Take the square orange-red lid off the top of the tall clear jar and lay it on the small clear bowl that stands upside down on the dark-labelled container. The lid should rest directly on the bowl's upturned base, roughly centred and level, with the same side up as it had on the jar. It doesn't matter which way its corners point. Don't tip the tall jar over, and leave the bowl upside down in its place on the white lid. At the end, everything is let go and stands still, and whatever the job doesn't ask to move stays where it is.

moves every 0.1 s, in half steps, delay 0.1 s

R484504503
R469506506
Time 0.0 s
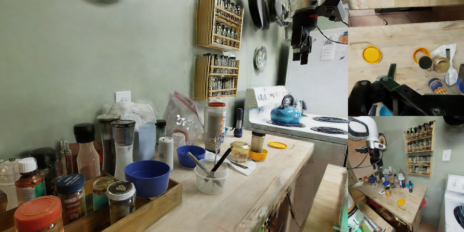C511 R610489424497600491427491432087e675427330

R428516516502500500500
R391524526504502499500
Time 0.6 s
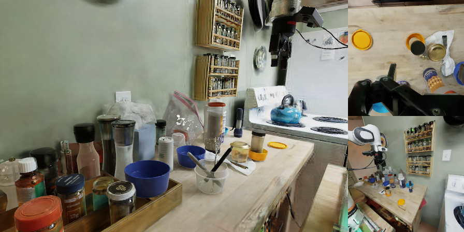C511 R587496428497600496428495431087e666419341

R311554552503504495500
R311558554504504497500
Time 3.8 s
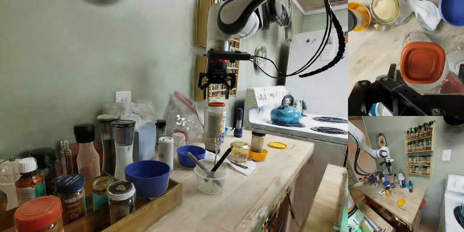C511 R540526439500600500400500494087e629414374

R510522500
R511512502
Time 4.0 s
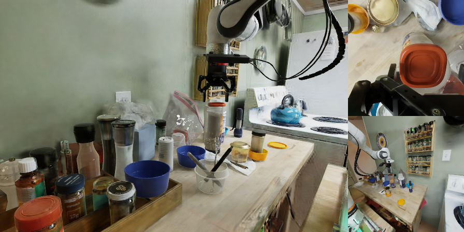C511 R540527439500600500400500495087e628414374

R511508502
R511506502
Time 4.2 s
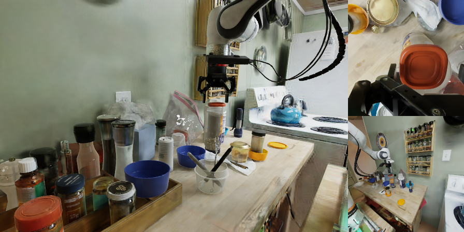C511 R540528439500600500400500495087e628414374

R510506500
R510506500500502500461
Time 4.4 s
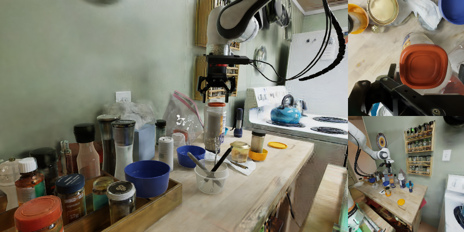C511 R540528440500600500400500495087e628414374

R510504500500502500461
R506502499500502500465
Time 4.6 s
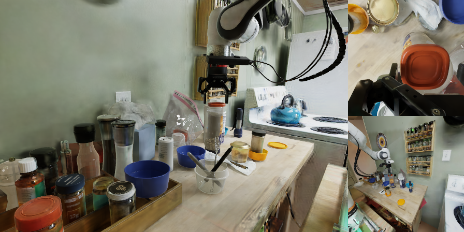C511 R541529440500600500400500496073e628414374

R504498499500500502475
R504498497500500500482
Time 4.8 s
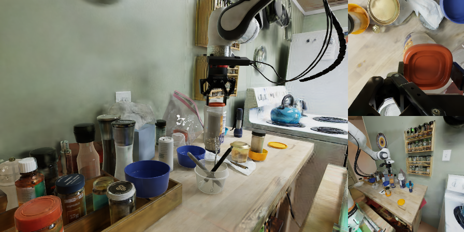C511 R541529440500600500400500496066e628414374

R504498497500500500482
R504498497500500500482
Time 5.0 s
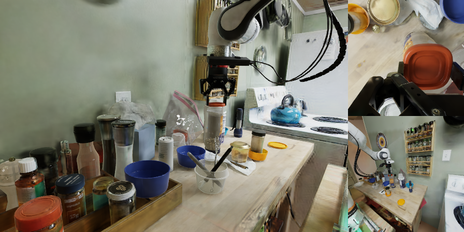C511 R541529440500600500400500496066e628414374

hold
hold
hold
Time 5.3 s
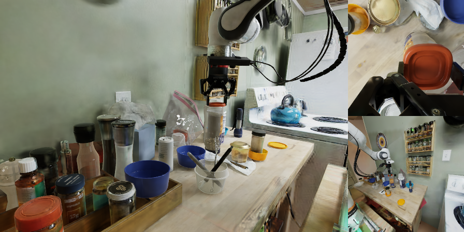C511 R542529440500600500400500496066e628414374

hold
R498486500
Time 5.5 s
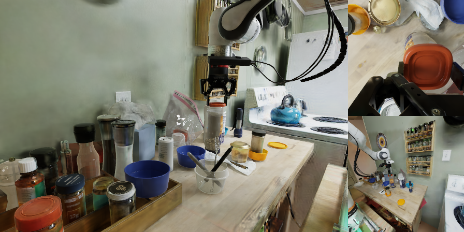C511 R542528440500600500400500496066e629414374

R498474502
R503454526
R509436547
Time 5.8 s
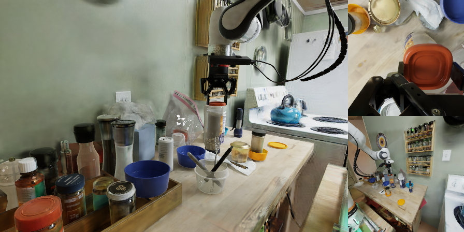C511 R542527440500600501400500496066e629414373

R520438588
R527446623
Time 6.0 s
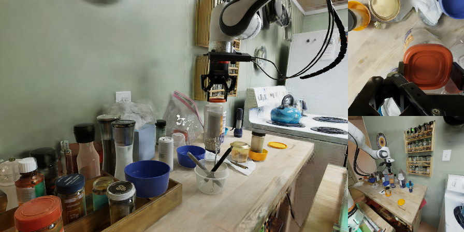C511 R543522444499600502400499498066e630413373

R530466641495496497490
R528484649495496495490
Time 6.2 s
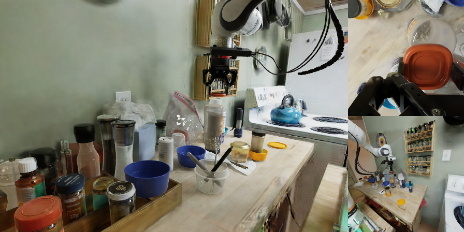C511 R546517454498600503400498498066e630414375

R516500633495494495490
R509508616495494495490
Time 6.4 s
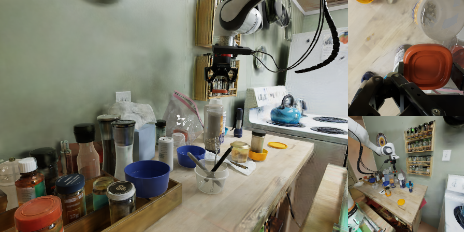C511 R549516464498600503400498499066e629414378

R501508587495494495490
R497506566495494495490
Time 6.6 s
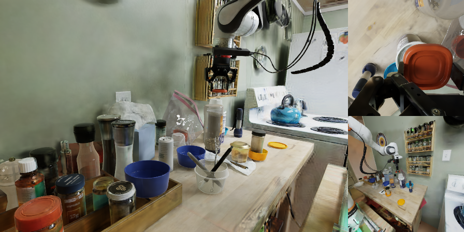C511 R550517471498600503400498499066e627416382

R494502540495494495490
R493500524495494495490
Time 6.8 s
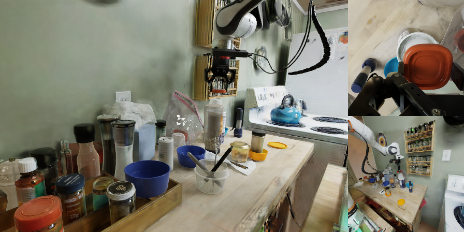C511 R550517474498600503400498499066e625416384

R494500513495494495490
R496500511495494495490
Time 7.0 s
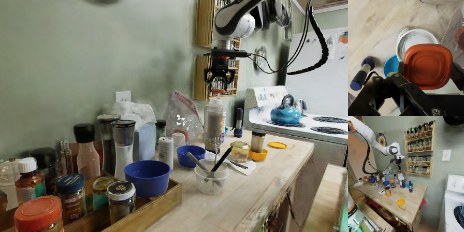C511 R550517475498600502400498499066e625417385

R498502511495494495490
R498502511495494495490
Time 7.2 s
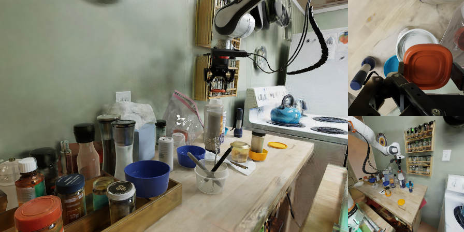C511 R550517475498600502400499498066e624417386

R496504511495496497490
R496504509
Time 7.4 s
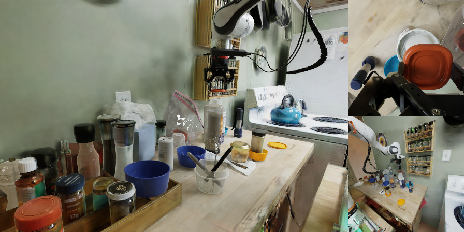C511 R550517475499600501400499497066e624417386

R497504505
R496500499
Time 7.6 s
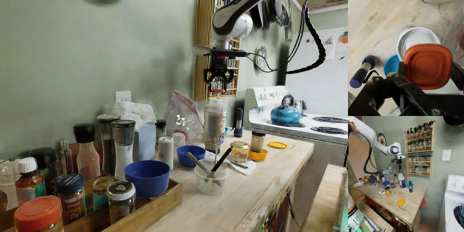C511 R550517476500600500400500496066e623418387

R497498496
R499496494
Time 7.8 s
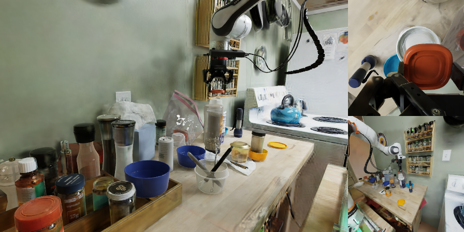C511 R549518477500600500400500496066e622418388

R501496496
R503498495
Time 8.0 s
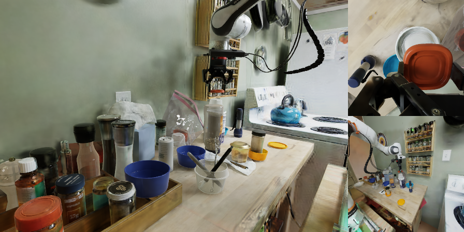C511 R549518477500600500400500496066e622418388

R503498495
R503498495
R503498495
R501498496
R501502496
R501508496
R499518496
R499528496
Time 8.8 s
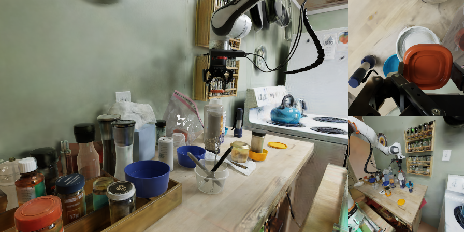C511 R549518477500600500400500496066e622418388

R497534496
R494540501
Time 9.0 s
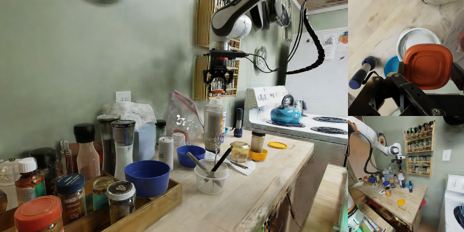C511 R550519476501600499400501496066e622418388

R491540504
R489540506
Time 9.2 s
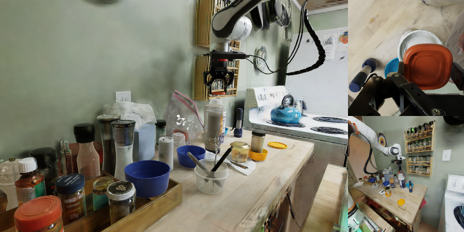C511 R550521475501600499400501496066e622418388

R487534507
R487526509
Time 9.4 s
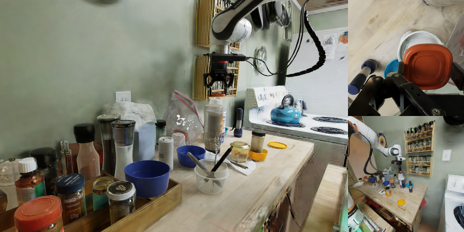C511 R550523475501600499400501496066e622418389

R489520508
R489514508
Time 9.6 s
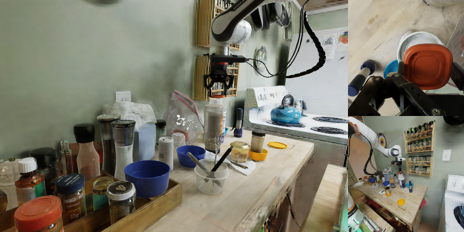C511 R550524475501600499400501496066e622419389

R489514508503500504521
R489512508503500504521
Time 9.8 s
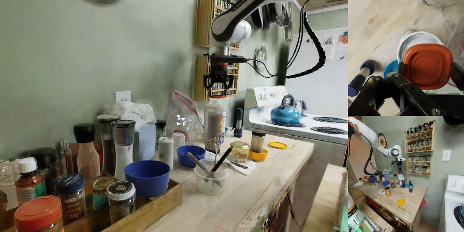C511 R550524475501600499400501496066e622419389

R489512508503500504521
R491512506502500502511
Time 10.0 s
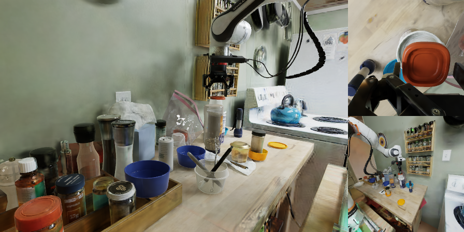C511 R550524476501600499400501496085e621419389

R495510503
R496506501
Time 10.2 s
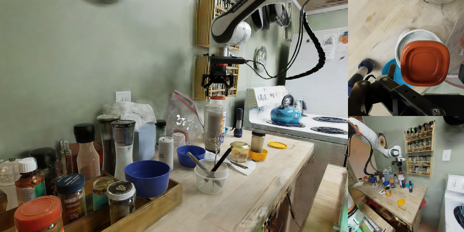C511 R549525476500600500400500496087e621419389

hold
hold
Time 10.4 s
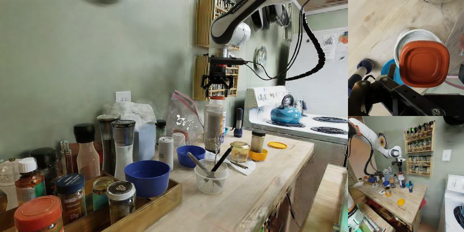C511 R549526476500600500400500496087e621419390

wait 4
R500486498
R500474498
R503442495
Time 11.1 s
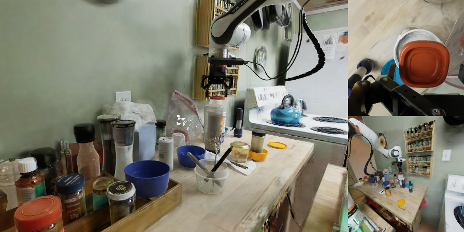C511 R549526476500600500400500496087e621419390

R508414490
R518396478
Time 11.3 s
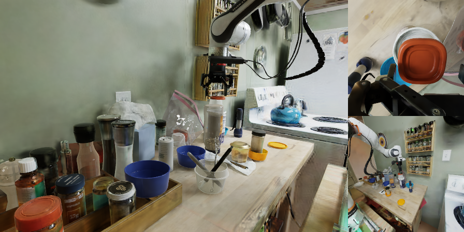C511 R548522477499600501400499495087e622418388

R526388468
R530410466
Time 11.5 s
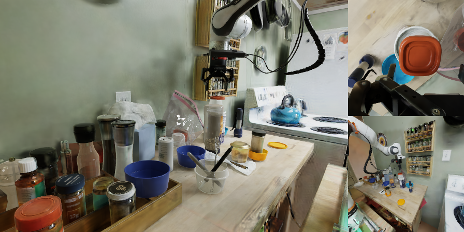C511 R549514476499600501400499495087e624417386

R530434467
R524464475
